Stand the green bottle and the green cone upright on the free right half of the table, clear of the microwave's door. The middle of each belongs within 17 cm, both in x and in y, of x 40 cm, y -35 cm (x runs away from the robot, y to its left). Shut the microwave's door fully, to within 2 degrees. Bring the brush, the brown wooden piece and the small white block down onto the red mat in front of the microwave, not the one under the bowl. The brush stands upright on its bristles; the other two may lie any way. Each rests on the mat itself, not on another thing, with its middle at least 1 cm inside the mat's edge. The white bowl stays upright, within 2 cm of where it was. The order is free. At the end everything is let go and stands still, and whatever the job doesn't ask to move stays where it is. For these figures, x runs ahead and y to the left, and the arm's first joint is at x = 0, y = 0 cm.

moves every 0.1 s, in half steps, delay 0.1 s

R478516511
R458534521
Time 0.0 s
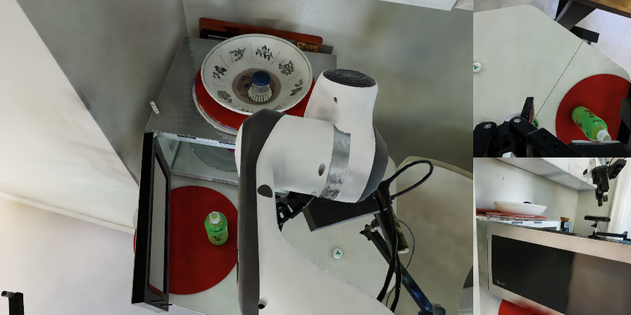C559 R531657302493596473406485470084e510577205

R423560539507500499500
R398578553513502497500
R381592560519504494489
R374598561523506494489
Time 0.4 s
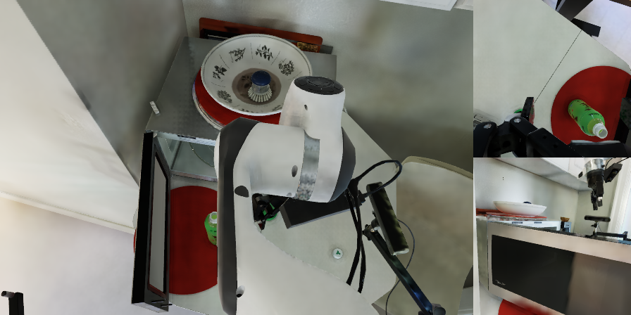C559 R519667309495597477406488469082e509578207

R372600560526506493483
R375600559528506494491
R378602558527506496485
R382604558525506495493
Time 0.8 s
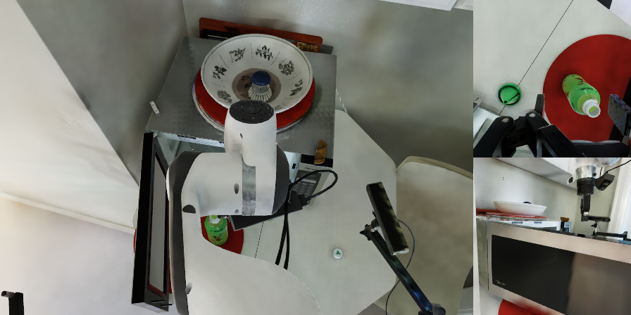C559 R499682318499600491405496468064e505578211

R399606552518506496492
R416610545513504497500
R450578531508504497500
R478546520
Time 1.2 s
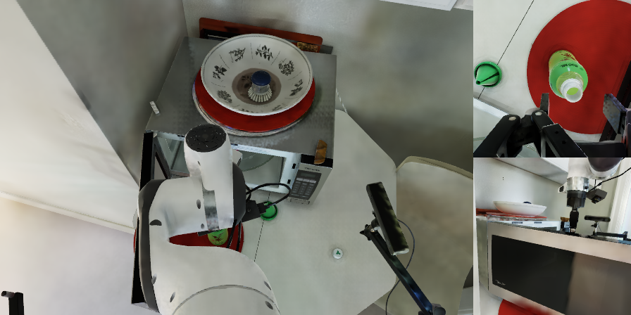C559 R485698325500600499405499469055e502580218

R494514512
R500496509
R501492507
R500492504
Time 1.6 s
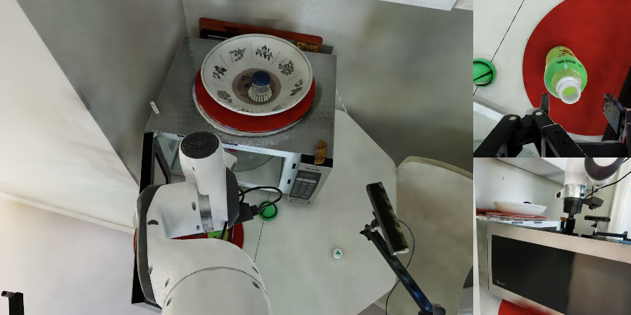C559 R484701326500600500404500470055e501581221

R501494503
R502494501
hold
hold
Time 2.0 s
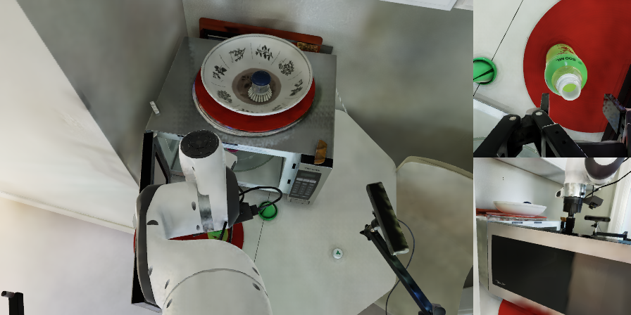C559 R484700326500600501404500471055e501581220

hold
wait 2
R501526498
R501550498
R500564500
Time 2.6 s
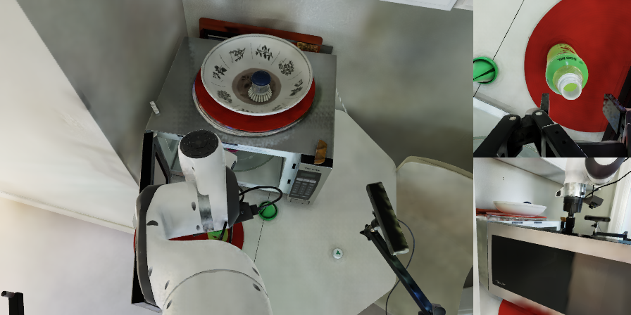C559 R484700326500600501404501471055e501581221

R500574500
R500566500
R499554502
R499536502
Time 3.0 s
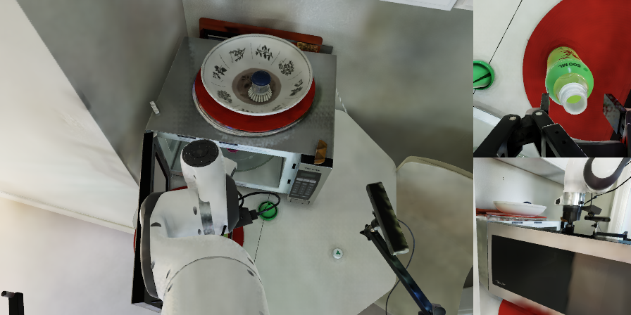C559 R484708326501600500404501471055e500582225

R499522502
R500512500
R500508500
R498508499499500502460
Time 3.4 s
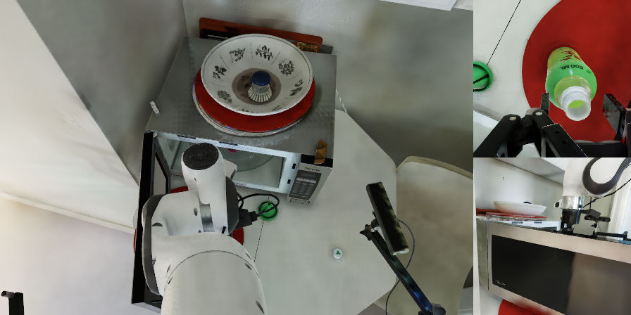C559 R484711327501600500404501471055e499583226

R499508497499500502460
R498506499499500502460
R500504500499500502460
R500502500499500502465
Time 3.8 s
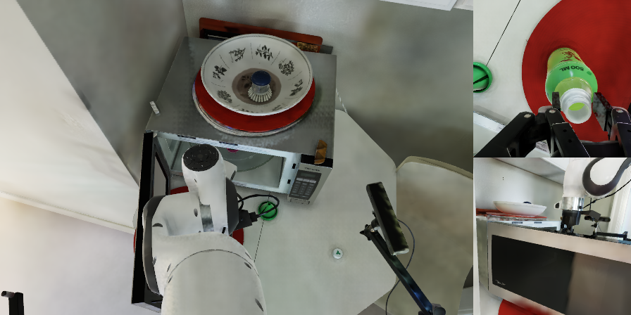C559 R484712326501600500404501471028e499583227

R500500500499500502473
R500500500499498502474
R498500499499498502474
R498500499499498502474
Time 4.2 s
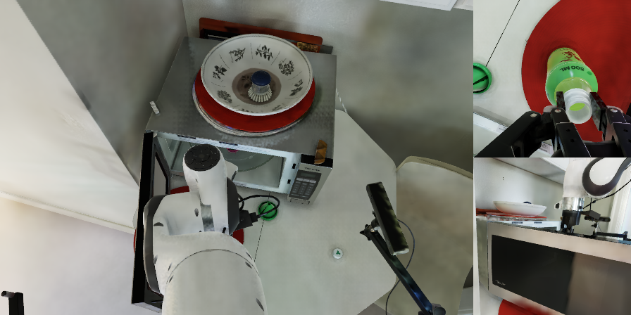C559 R484712326500600500404500471027e499583227

hold
hold
hold
hold
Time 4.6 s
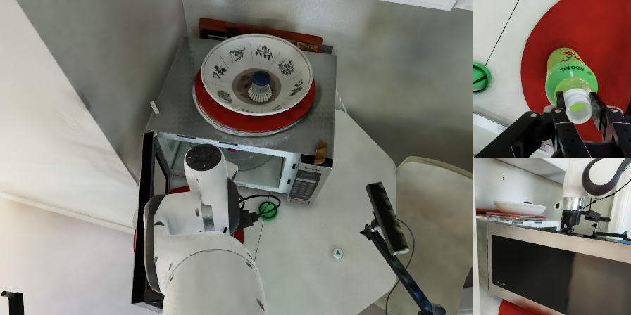C559 R484712326500600500404500471027e499583227

R503478499
R508458497
R538432488498504499490
R567412478498508499490
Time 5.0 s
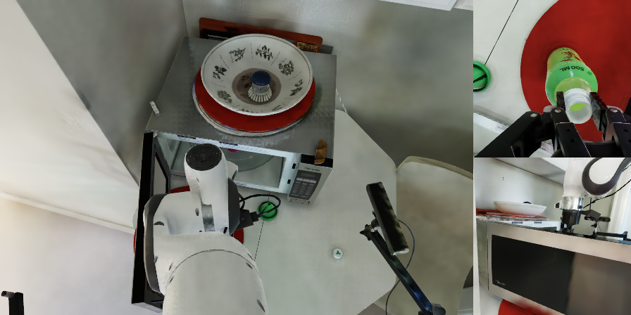C559 R485710327500600500404500471027e500582225

R607416467498520499490
R635430457499530497490
R647456445499540497490
R651474438497546496490
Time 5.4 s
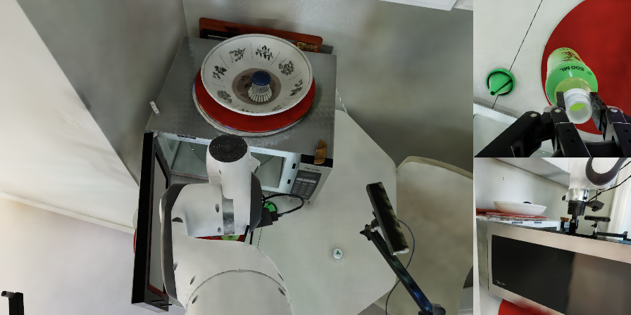C559 R501701325498600501402499483027e504580219

R647484437497552496490
R643486441496558495490
R641486444496558495490
R642486447497556494490
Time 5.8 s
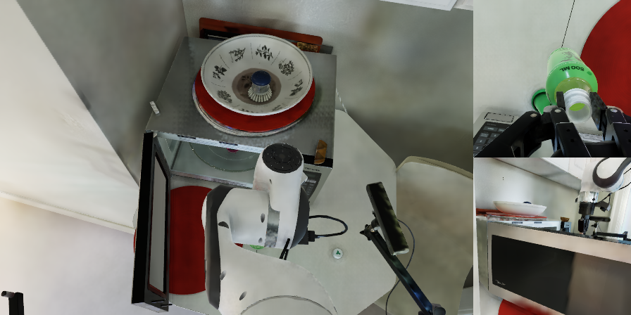C559 R523700318498600501400498509027e509579214

R639496448497552494490
R635504448497546494490
R613520455497536496490
R593534464498528495490
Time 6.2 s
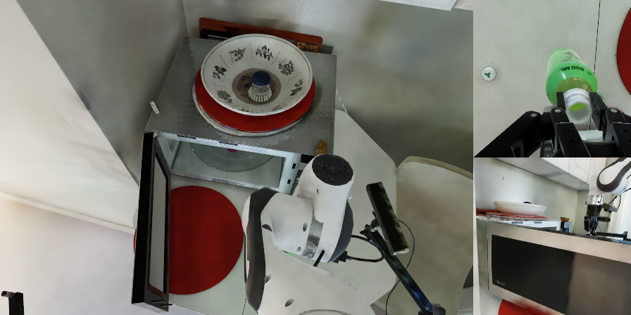C559 R543701312498600500405498531027e512579213

R565546479498518495490
R544554489498512495490
R527550496500508496490
R517546498500506496490
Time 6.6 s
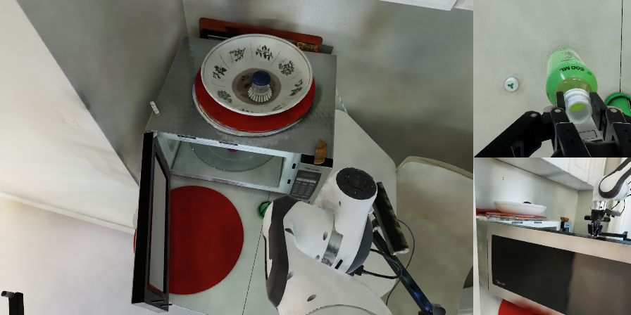C559 R550707309499600499407499537027e513579215

R513536500
R512528499
R509516500
R509506500
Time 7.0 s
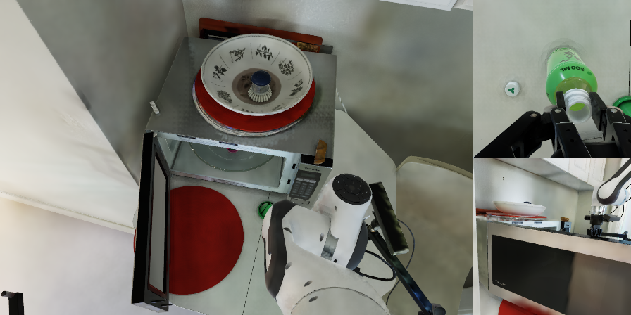C559 R551712309500600499408500538027e513581219

R508506497
R508506497
R508506497
R508506497
R508506497
R506506497
R504506497
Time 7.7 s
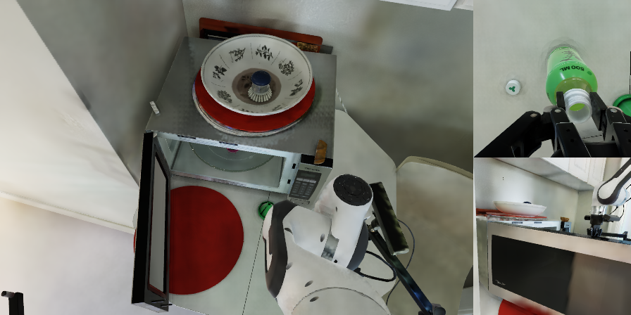C559 R552713309500600500408500539027e513581219

R502506496
R502506496
R502506496
R502506496498500499532
R500504496498500499532
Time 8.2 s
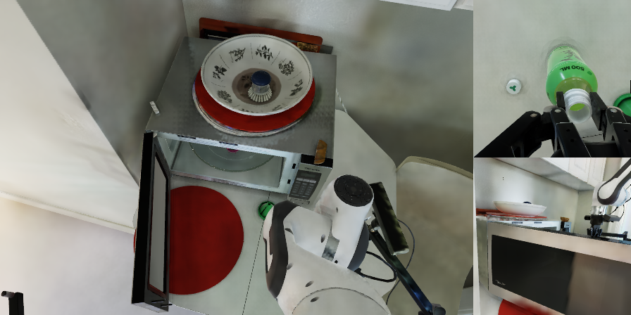C559 R552713309500600500408500539027e513581219

R500504496498500499532
R499502497500500500524
R495462506500500500516
R492426512500500500508
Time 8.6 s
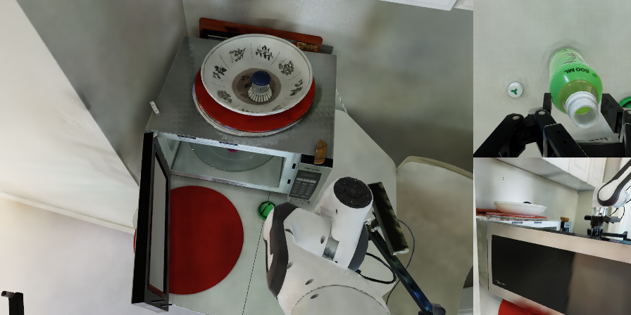C559 R553714308500600499408501539059e513581219

R467398546504496500500
R445380573505492498500
R417418604511486497506
R400464624514480494505
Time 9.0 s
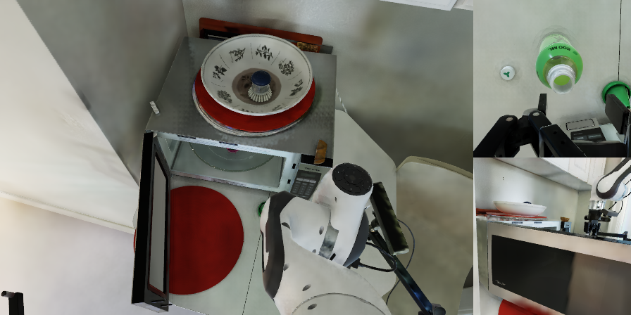C559 R547702319501600506406499535061e512580218

R402536620517476493509
R414592620522476491505
R430636610522476493509
R442658600520476492505
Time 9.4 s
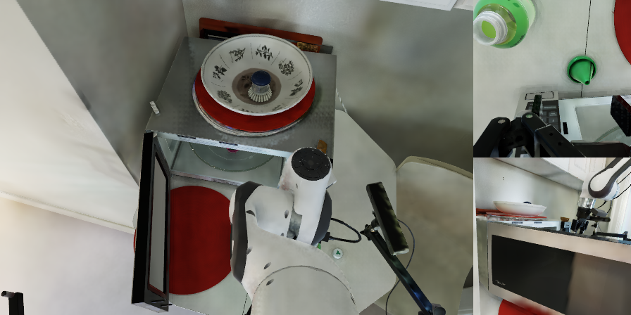C559 R532709335503598518403499524070e508584227

R459662580514480494506
R471656570511484497500
R484604553507490499500
R494554542504494502500
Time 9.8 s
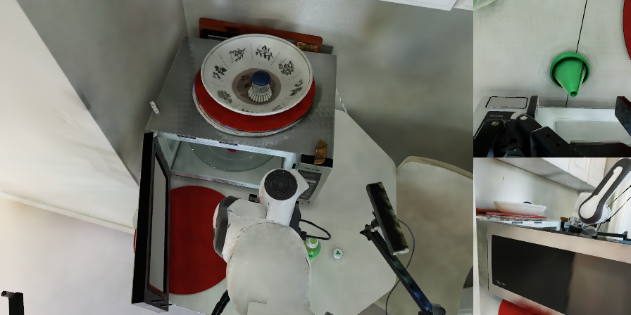C559 R527734343505597524401501516076e506592244

R499512533
R497488528
R493482521
R492486516
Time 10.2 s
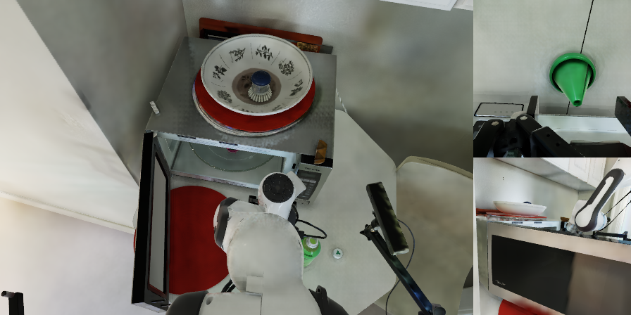C559 R528737346505597525401502515076e506597249

R491490509
R495494502
R496498495
R497498494
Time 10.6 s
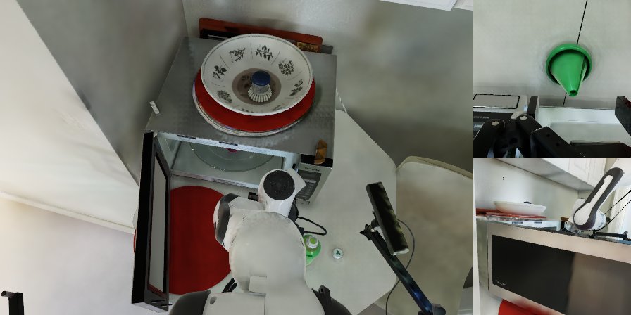C559 R527736347504596526401500514076e507597249

R498498495
R499498497
R499498497
hold
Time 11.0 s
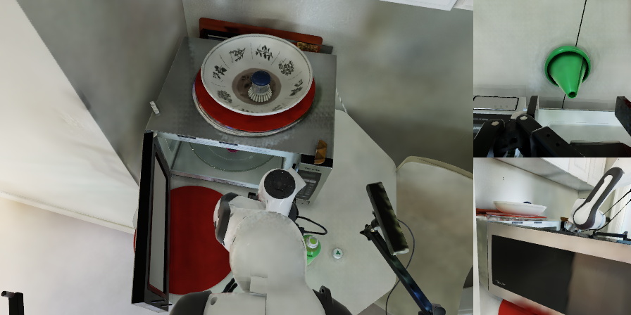C559 R526736347503597525401500514076e507597249

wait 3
R501524503
R502546505
R503570508
R505588516
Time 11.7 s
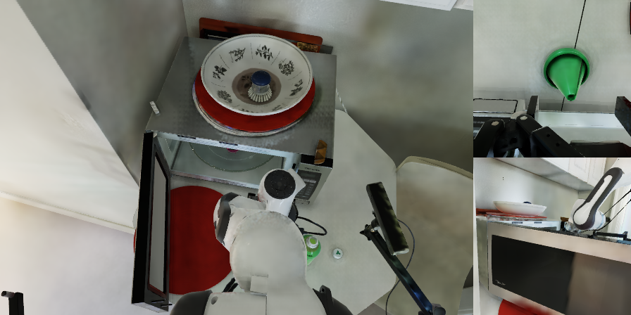C559 R526738346502597524401499514076e507598251

R508586524
R509580530506500497500
R509564530506500497500
R508552529506500497500
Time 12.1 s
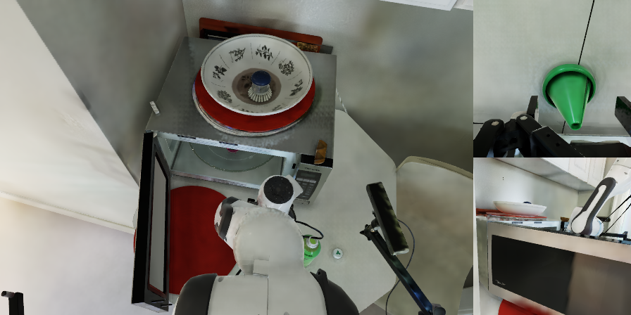C559 R526748346502597522401499514076e508603256

R507534526506500497500
R506522523506500497500
R505516521506500497500
R504512518506500497500
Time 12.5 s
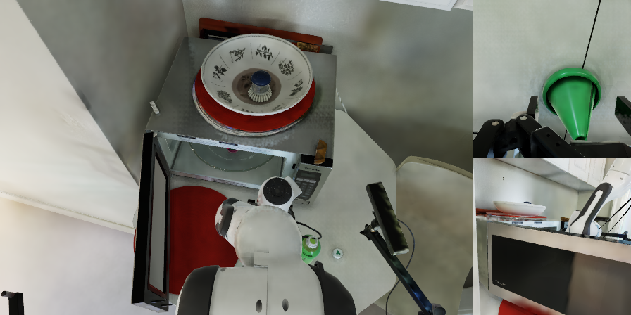C559 R526751347503597522401499514076e509606258

R505512516506500497460
R503514515506500497460
R503514513505500498460
R503512508504500497460
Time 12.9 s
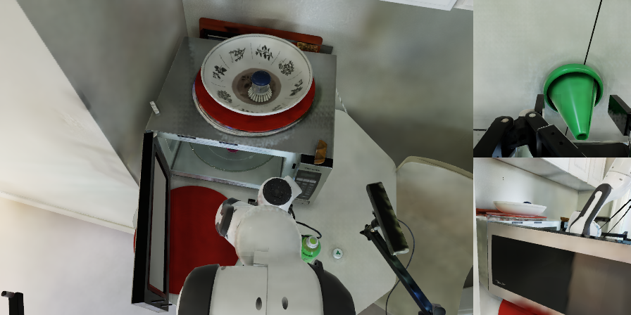C559 R527752349504597524401500514056e509607259

R502506505503500499460
R501502503500500500460
R500500500500500500460
R499500497500500500460
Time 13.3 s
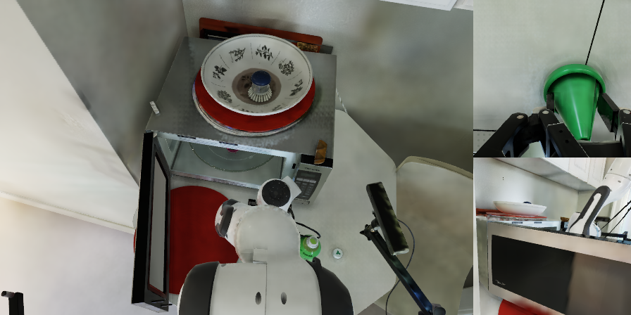C559 R527753350504597526401500514045e509608260

R499500497500500500460
hold
R497478492
R496456487
R485420468500488500490
R477388445498476499490
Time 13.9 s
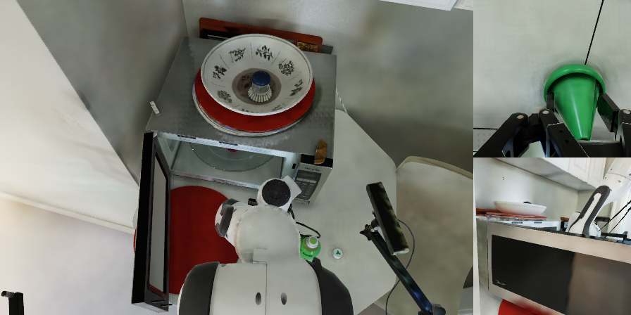C559 R527751350504596527401501513045e509605258

R466380422497456501490
R459384405495440502490
R462400395493430501490
R470414392494426499490
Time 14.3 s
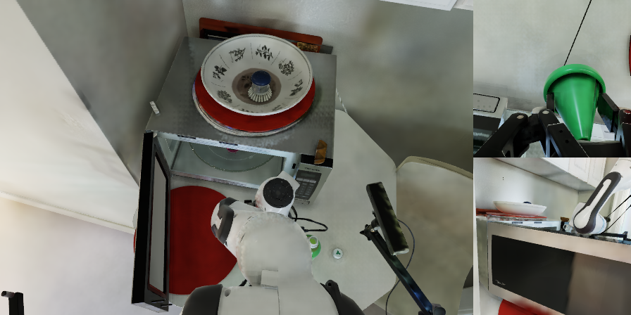C559 R522739346498596528400500493045e511597249

R476428393494426499490
R478438394494424499490
R483448392495424497490
R490454393496424498490
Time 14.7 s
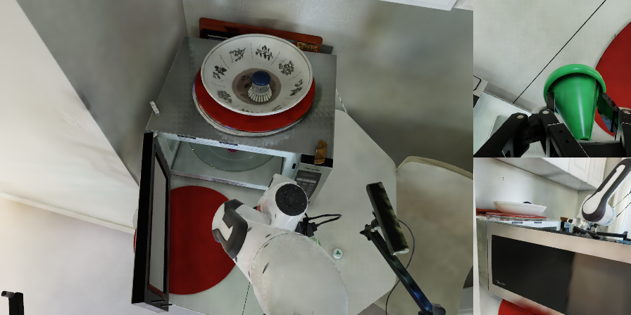C559 R518730335488596525410500456045e516589238

R496460390496424498490
R503462389496424498490
R512466385497424496490
R518470383497424496490
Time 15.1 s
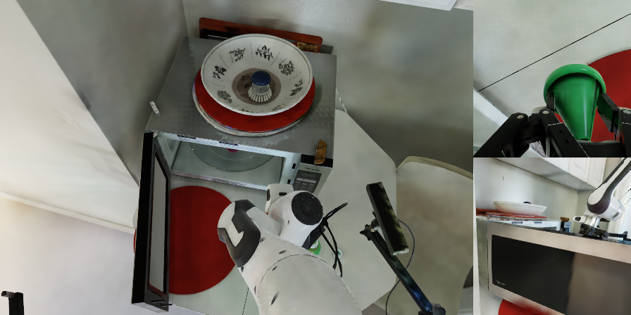C559 R518726321479596518437500422045e516584228

R526476372497426496490
R535480363496426498490
R550488346496446498490
R566496332496468498490
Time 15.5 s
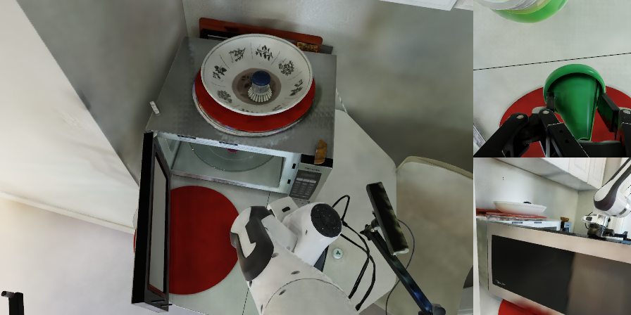C559 R522725308475596510466501406045e514581221

R584512332496484498490
R595524337496492498490
R596548370
R598568402
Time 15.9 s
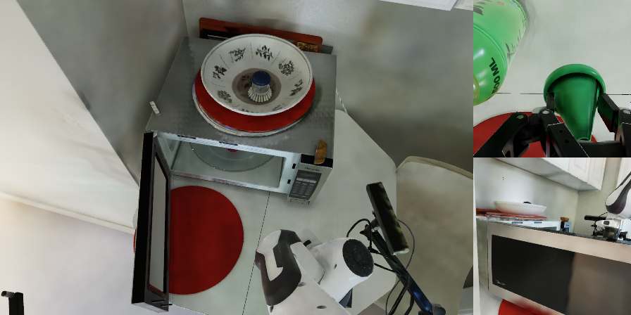C559 R537730285475597506476500403045e515580216

R578582437
R559592460
R536590478
R522580491
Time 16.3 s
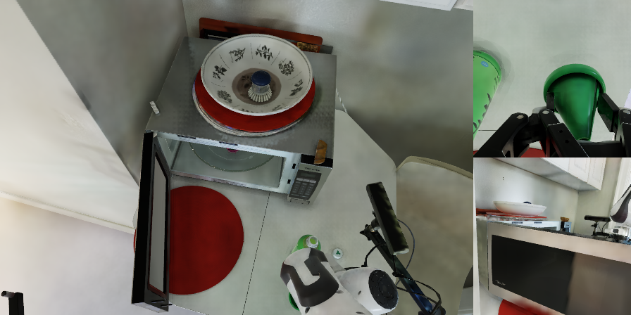C559 R547740277475597506476500403045e522582219

R516564499
R513552500
R512540499
R512530499
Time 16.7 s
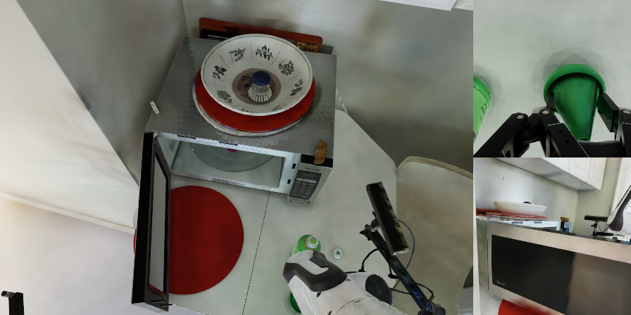C559 R548751276475597506476499403045e531588227

R510518498
R507508499
R507500499
R505500498
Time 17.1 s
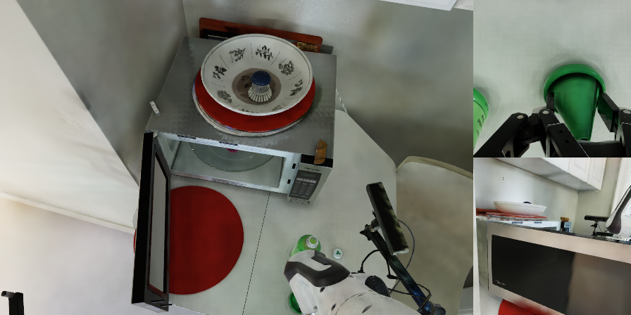C559 R549753277475597506476499403045e533590229

R504500497
R504500497
R504500497
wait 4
R499500497500500500527
R499498497500500500527
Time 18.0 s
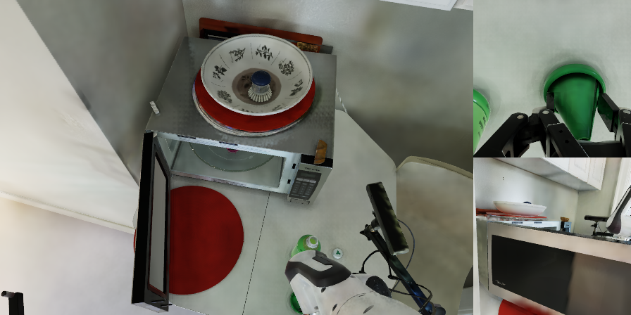C559 R550753277475597506476500403045e533590229

R499498497500500500527
R498498499500500500520
R496468498500500500512
R494436499
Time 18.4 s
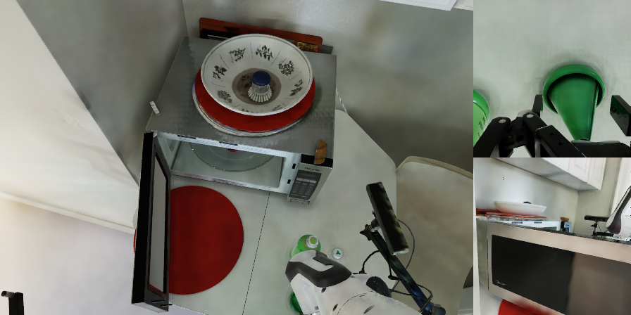C559 R550753276475597506476500403072e532589228

R469392500500504500500
R442356499498506499500
R408336495495516497500
R382330493493522496500
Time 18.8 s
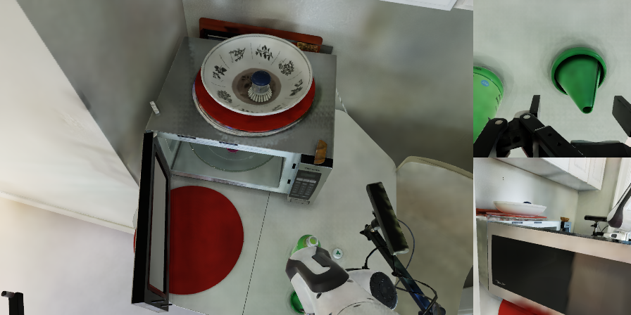C559 R548742279475596508474501403072e525584222

R361338489490530493492
R353350485488536492492
R350364481488542489485
R352374478488546489491
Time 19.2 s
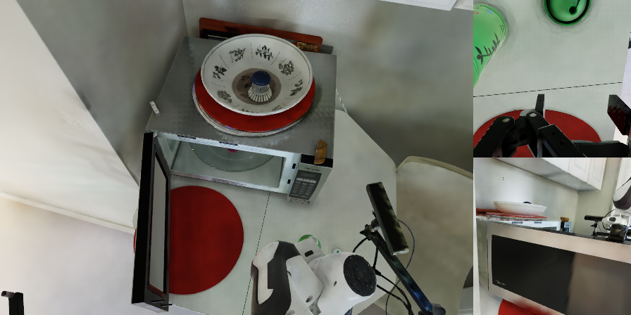C559 R526718284477597509459498409062e501578200

R354382479489552487483
R354386481489554487490
R354390486489558487481
R355394488489560487489
